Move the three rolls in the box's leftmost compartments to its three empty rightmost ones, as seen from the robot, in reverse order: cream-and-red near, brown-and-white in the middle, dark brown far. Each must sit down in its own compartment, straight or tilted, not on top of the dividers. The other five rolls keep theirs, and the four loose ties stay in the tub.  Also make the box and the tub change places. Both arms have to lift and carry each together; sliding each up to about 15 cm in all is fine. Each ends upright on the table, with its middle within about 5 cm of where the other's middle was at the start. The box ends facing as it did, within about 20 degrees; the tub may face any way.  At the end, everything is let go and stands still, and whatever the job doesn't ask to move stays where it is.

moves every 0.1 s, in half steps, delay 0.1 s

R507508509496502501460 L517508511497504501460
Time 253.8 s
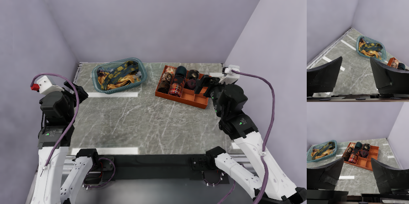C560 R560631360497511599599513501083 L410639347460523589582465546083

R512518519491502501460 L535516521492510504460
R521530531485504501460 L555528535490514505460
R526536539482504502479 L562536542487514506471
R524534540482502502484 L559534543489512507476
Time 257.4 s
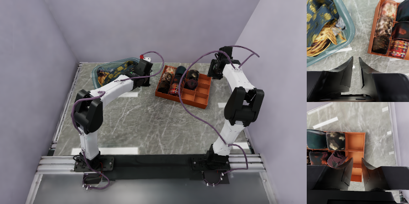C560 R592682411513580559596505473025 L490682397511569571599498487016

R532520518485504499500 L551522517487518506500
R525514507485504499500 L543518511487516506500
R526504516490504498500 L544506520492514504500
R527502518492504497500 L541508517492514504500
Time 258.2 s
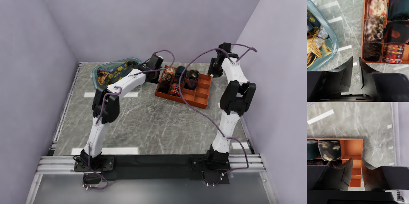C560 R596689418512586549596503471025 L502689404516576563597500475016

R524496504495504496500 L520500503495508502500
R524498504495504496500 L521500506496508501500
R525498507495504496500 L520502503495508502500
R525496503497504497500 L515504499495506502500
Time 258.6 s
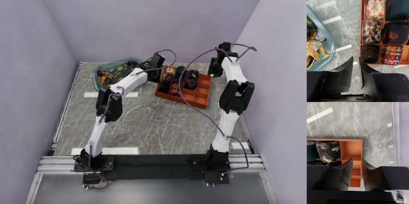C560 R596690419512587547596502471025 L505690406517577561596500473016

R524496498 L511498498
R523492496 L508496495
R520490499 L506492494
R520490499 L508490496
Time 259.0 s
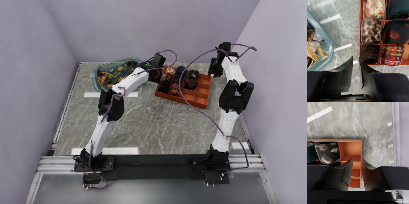C560 R597691420512588546595502470025 L505691406517579560596501472016

R519490501 L507490498
R519492501 L507492498
R515494501 L504496499
R506500500
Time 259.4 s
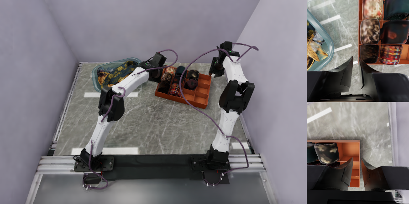C560 R599690420514588546595501469025 L506690406518578560596501471016

hold
hold
hold
hold
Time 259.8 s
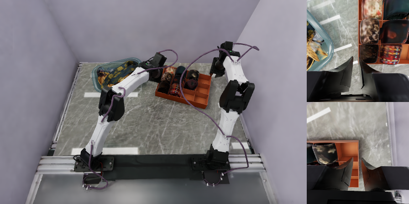C560 R600690419515588546595500469025 L506690406518578560596501471016

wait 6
R499516502 L505516504503500499493
R501532504 L509530505500500500493
R502534505 L509532505
R501544503 L511540506
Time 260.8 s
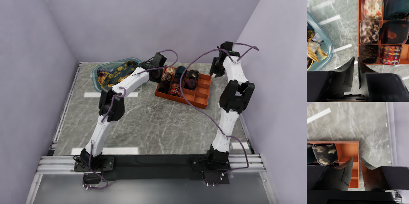C560 R600691420515587546595501469025 L507691406518578560596501471009

R503544503 L511538506
R503544503 L512530507
R503542503 L511526506503498497500
R504540501 L509528503
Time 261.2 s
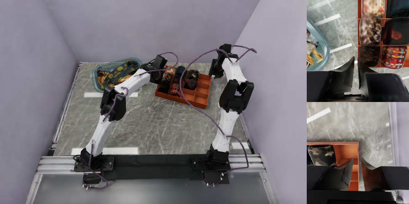C560 R600695420515587546595500469025 L508695407517579559596501470009

R503534499 L508524503
R503534499 L508524503
R504534501 L507524505
R504536501 L507526505
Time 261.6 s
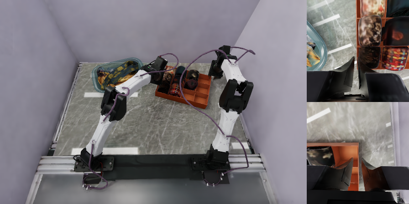C560 R600697421515587547595500469025 L508697407518579559595501470009

R503532499 L505524504
R502528494 L504522501
R502522494 L502516501
R502520494 L502512501
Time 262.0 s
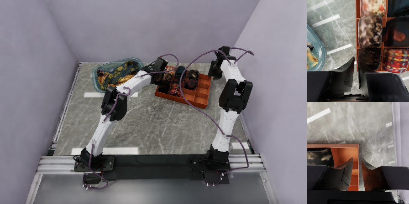C560 R600699422515587547595500469025 L509699407518579559595501470009

R502518494 L502510501
R502518494 L502512501
R502516494 L501510498
R503510497 L502504501
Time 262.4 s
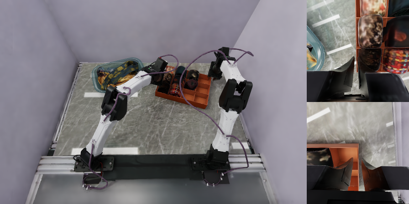C560 R600701421515588546595500469025 L509700407518579559595501470009

R503504499 L502500501
L501492503
L499494502
L499494502
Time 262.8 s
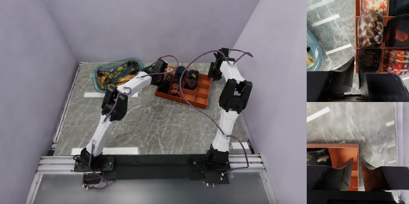C560 R600702421515588546595500469025 L509701407518578559596500471009

L497496501
L497496501
L497496501
L497496501
L498496499
L498496499
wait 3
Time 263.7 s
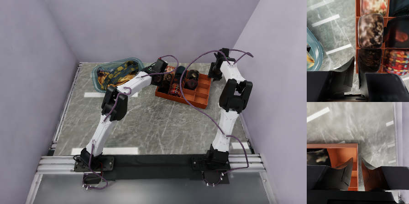C560 R601702421515588546595500469025 L509701407518578560596500471009

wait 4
L500498500500500500518
L500496500500500500518
L500498500500500500513
hold
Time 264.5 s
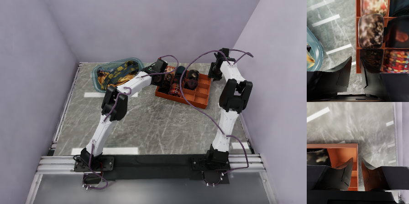C560 R601702421515588546595500469025 L509701408517578560596501471026

hold
hold
R500510500 L501510498500502500490
R498522499 L501522498500502500490
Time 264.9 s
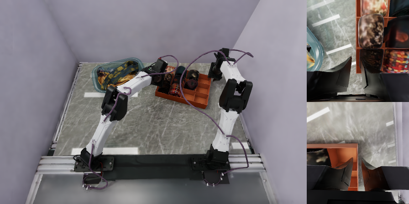C560 R601702421515588546595500469025 L509701408517578560596501471025

R498532499 L501536498500502500492
R499536502 L502538501
R502530507 L506530506
R500526511 L507526509506502496500
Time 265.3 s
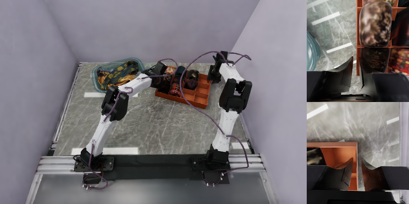C560 R601707419514589543595500469025 L508707406516580558596502471016

R502516513507500498500 L509514512506502496500
R502508513 L507508509506502496500
R502502511 L507504509
R501500509 L505504508
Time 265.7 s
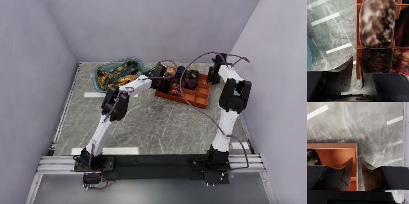C560 R601710419515588545595500469025 L508709406517579559596501471016

R500502506503500499475 L504500508503502499485
R500502506503500499475 L504500506503502499485
R500500506502500501485 L504502506503502499492
R502500505 L502502505
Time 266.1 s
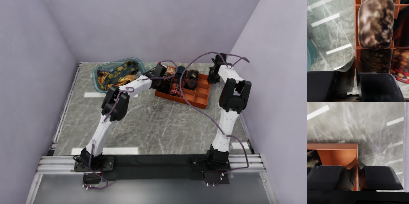C560 R600710420514588545595500470002 L509709406517579559596501470002

R502500505 L502502505
R502500505 L502502505
R502482501 L504484501
R503464499 L503466497
R502442494 L505444493
R503422491 L503424491
R502410488 L502410488
R502398488 L502398488
R501402496507502498499 L503404492505498498499
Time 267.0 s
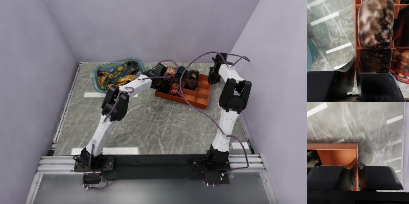C560 R600709418514590542595499470002 L509708405517580557595501470002

R502406501511502500499 L501410498508498496499
R502410507513500498499 L501418503510498497499
R501414509513500498499 L502420505512498496499
R500414511515500499499 L502420505512498496499
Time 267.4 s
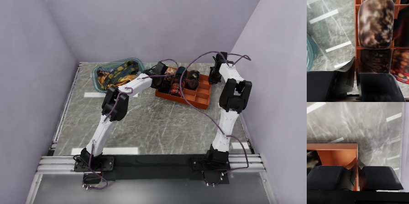C560 R601708416515591539595498469002 L509706404517582555595500470002

R500412513515500499499 L502420507514498497499
R500418511515500499499 L502424507514498497499
R500428511515500499499 L499434508511498498499
R501450509513500500499 L499452508510498497499
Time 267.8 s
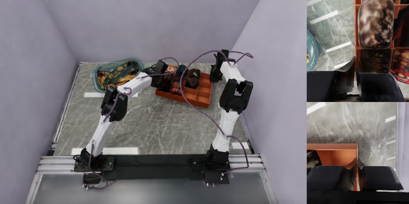C560 R601701416515590541595498469002 L509701404517581557595500470002

R501480509508500501499 L500478506
R499508508 L499504502
R499522508 L499516502
R500524506 L499518502
